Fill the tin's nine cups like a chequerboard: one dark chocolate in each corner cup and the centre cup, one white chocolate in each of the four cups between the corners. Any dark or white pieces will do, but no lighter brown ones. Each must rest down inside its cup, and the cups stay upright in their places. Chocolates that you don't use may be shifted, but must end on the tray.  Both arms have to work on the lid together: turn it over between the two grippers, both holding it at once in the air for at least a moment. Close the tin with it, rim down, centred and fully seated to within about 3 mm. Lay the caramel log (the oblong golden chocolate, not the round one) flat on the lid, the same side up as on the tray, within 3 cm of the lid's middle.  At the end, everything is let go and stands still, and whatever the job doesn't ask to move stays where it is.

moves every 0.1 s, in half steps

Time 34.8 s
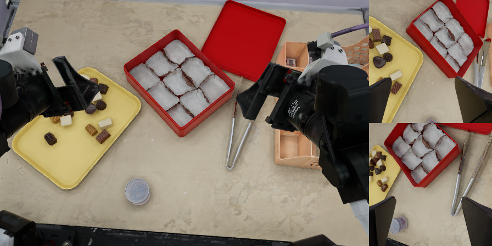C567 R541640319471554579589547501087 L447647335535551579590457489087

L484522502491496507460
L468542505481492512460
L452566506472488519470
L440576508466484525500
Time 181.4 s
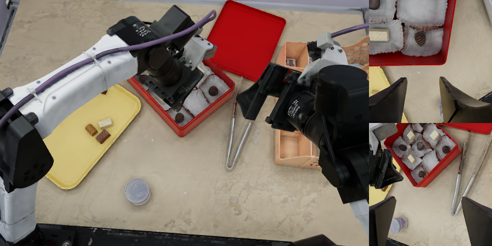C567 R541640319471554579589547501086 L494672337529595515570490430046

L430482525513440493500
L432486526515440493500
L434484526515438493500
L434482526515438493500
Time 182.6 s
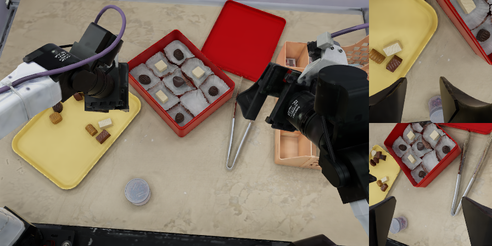C567 R541640319471554579589547501086 L460673335511593534599489499046

L419508520512438499500
L430530521512444501500
L440550522510450503500
L456550522510462503500
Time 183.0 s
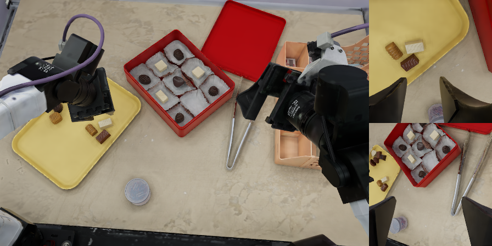C567 R541640319471554579589547501086 L450680333502594535597490522046

L474548527508472503500
L487540531509482505500
L493542531507486505500
L490548525503490508500
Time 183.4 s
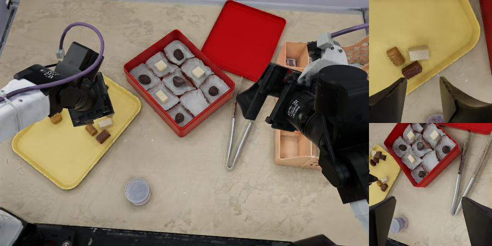C567 R541640319471554579589547501086 L449685334500594535595489528046

L488546521501490508500
L488536521501492510500
L488530521501492510500
L488528519501492510500
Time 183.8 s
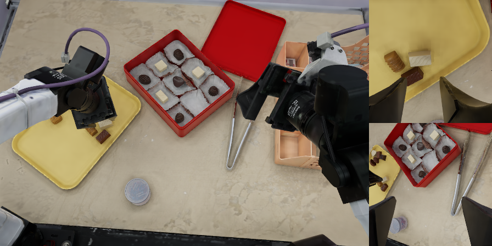C567 R541640319471554579589547501086 L449690334498595532595492529046

L488526519501492510500
L488524521501492510500
L488522521501492510500
L488516521503492508500
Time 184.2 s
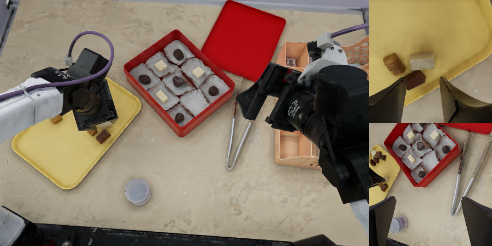C567 R541640319471554579589547501086 L448694334497596529596495529046

L490508523505492508500
L490502525509492505500
L490500525509492505500
L490500525509492505500
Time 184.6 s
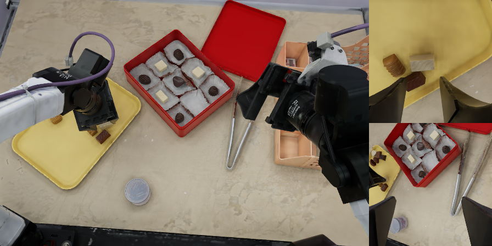C567 R541640319471554579589547501086 L449694334497596529596495529046

L490502523507492507500
L490502521507494505500
L494500517504494504500
L499494514
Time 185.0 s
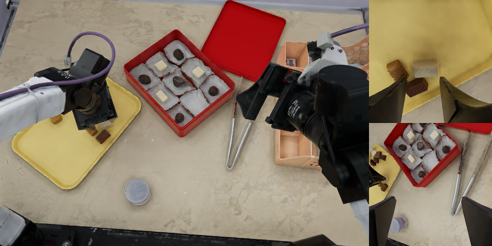C567 R541640319471554579589547501086 L447695336493595530595497532046

L503492510
L505494508
L504496504
hold
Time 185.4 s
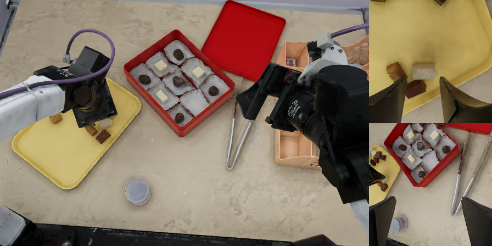C567 R541640319471554579589547501086 L447694337493595532594496533046

hold
L502502496
L502502496
L500502496
L502502496
L502502496
L500502496
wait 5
L502510500496502502500
L504518502494502503500
L504522504492502505500
L507518505494502503500
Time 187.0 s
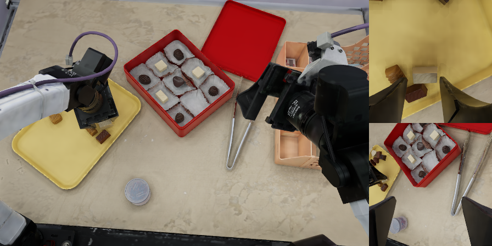C567 R541640319471554579589547501086 L447698337491595528594499533046

L507506507
L505504508498500500500
L505506508498500502500
L505510506496500502500
